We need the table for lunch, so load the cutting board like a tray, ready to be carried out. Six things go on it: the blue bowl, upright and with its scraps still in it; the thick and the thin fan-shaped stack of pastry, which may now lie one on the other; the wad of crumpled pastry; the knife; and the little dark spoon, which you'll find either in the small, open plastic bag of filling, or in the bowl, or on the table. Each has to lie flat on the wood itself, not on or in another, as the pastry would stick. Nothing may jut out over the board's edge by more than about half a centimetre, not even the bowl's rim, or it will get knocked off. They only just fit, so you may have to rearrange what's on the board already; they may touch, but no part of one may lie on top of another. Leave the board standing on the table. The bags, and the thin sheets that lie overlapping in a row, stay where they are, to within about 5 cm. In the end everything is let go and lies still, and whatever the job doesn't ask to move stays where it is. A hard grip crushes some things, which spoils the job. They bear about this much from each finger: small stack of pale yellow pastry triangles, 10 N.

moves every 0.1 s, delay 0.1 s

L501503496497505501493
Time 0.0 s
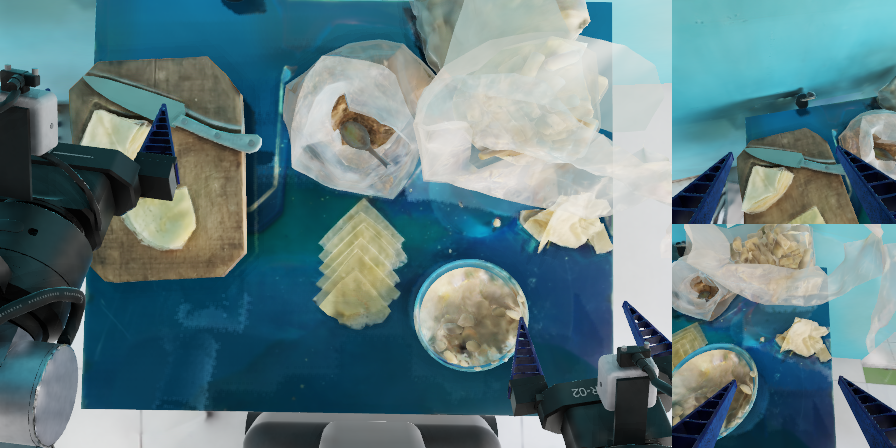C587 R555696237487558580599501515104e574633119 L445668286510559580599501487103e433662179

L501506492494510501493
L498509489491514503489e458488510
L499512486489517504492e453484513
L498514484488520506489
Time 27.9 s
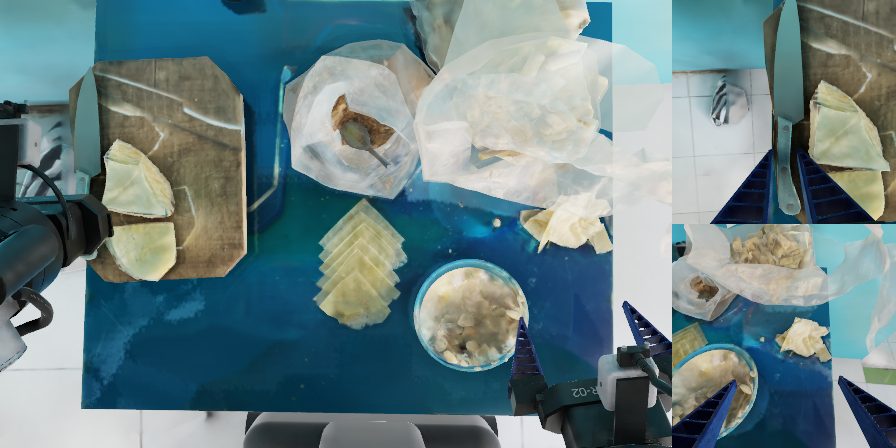C587 R555696237487558580599501515104e574633119 L426704264500593536600498505024e385603204

hold
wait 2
L502491497500499500500
L503482495
L517475498498496499500
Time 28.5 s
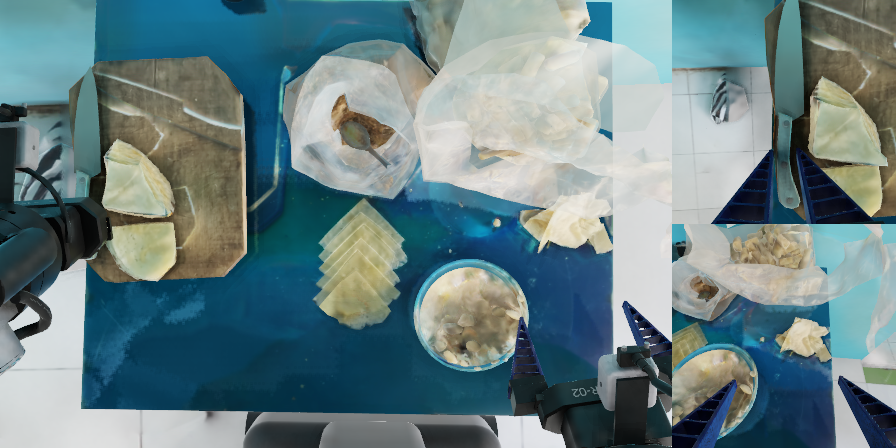C587 R555696237487558580599501515104e574633119 L427701263500594535600498506024e386603205

L530474501497492499500
L550479508496489497500
L561486510494486496500
L564490513495485496500
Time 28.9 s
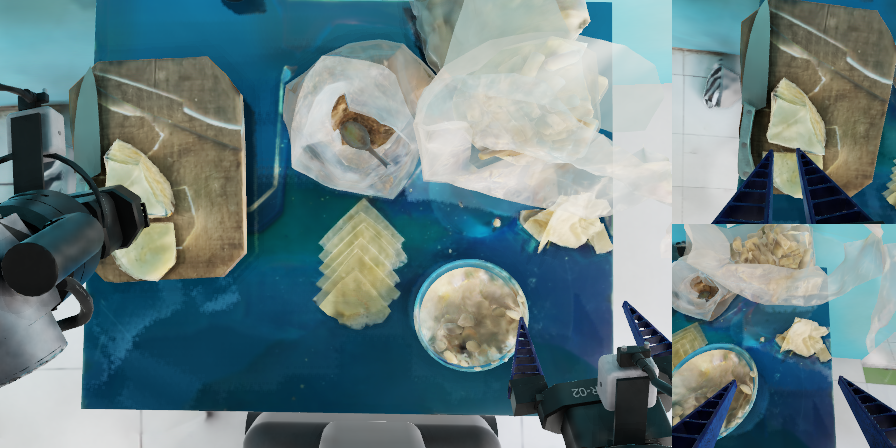C587 R555696237487558580599501515104e574633119 L444694264498596527597495524024e393607214

L562492514495485496500e547531537
L563495513494484496495e551529532
L563497512494483495495
L562499512495484494495
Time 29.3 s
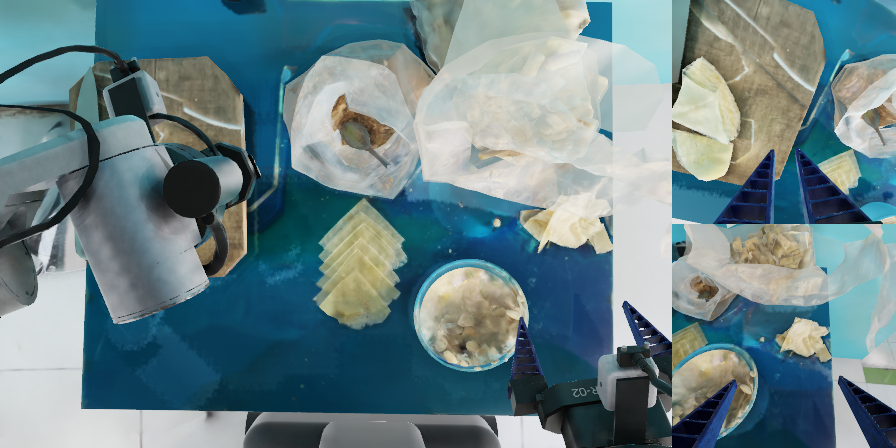C587 R555696237487558580599501515104e574633119 L474692270499598517587492549020e416618230

L562501512495484494500
L560504512496484495500
L559505512496485495500
L546509510497488495500
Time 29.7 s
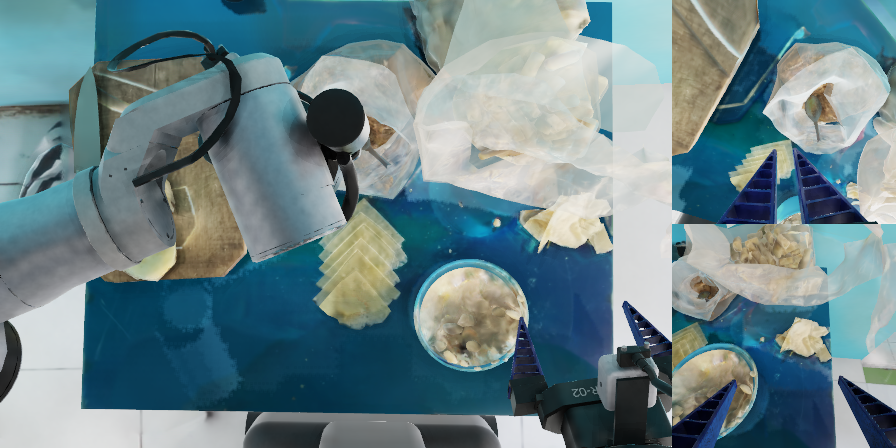C587 R555696237487558580599501515104e574633119 L496694274504599512574490566018e433621236

L534512509498491496500
L515509506499495499500
L505502502
hold
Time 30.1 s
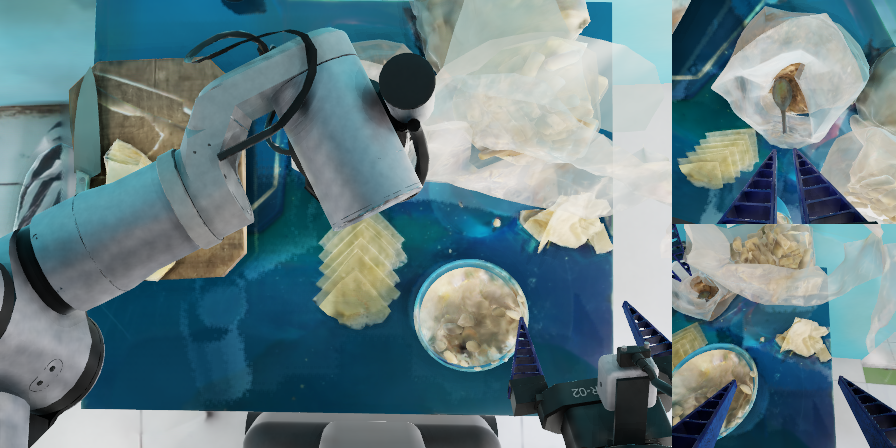C587 R555696237487558580599501515104e574633119 L505697276506599510569489572018e444623237

hold
hold
L500505502500500499500
L499511503499501497500
L499516502
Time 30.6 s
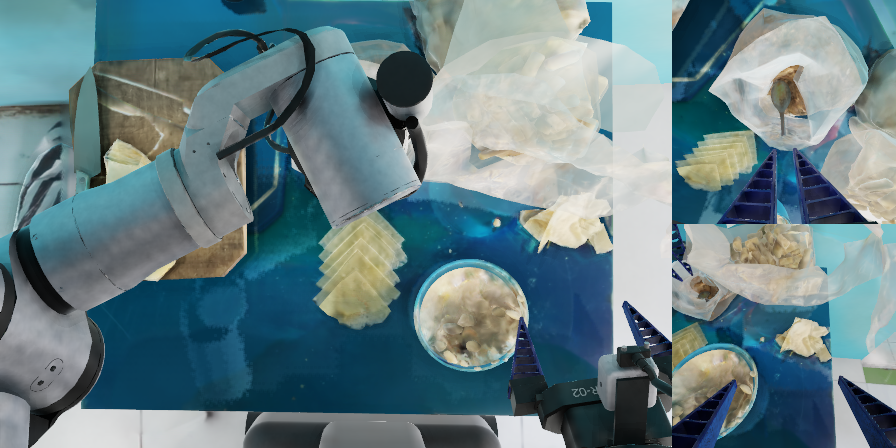C587 R555696237487558580599501515104e574633119 L505699276508599510569487571018e444624236

L500516502
L502522502
L502528502
L501525501
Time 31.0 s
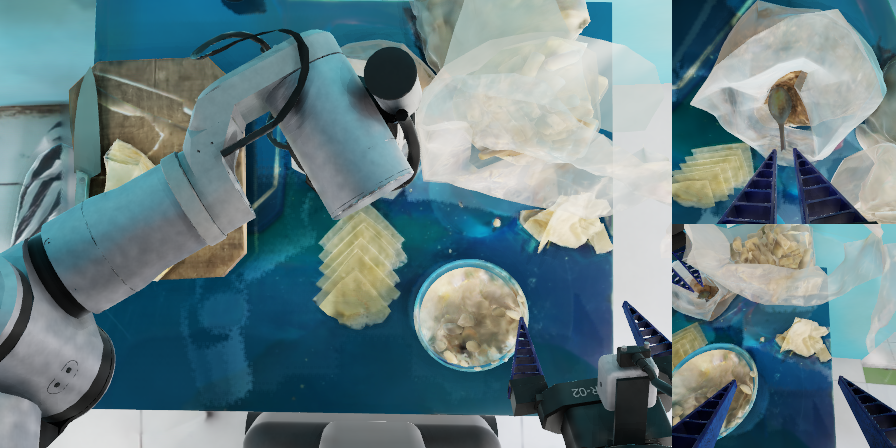C587 R555696237487558580599501515104e574633119 L506708278509599509569487571018e446626235

L500518501
L500510501
L500507500
L500504500500500500495
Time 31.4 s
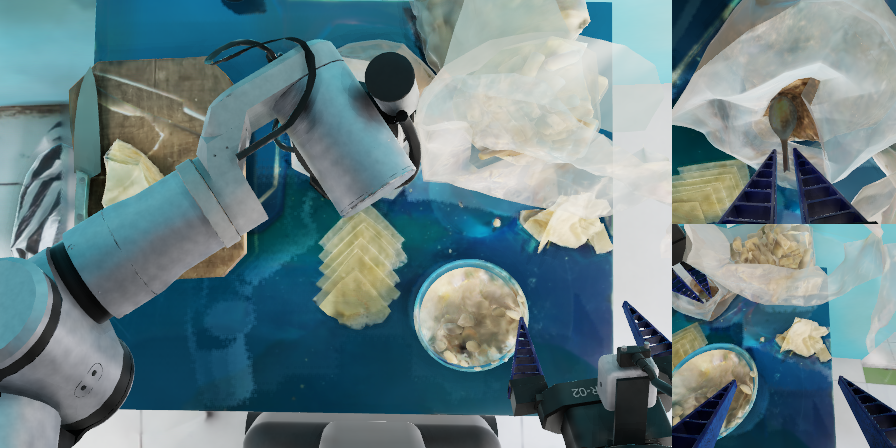C587 R555696237487558580599501515104e574633119 L506713278509599509569487571018e448628234

L500502500500500500495
L500502500500500500493
L500502500500500500494
L500501499500500500495
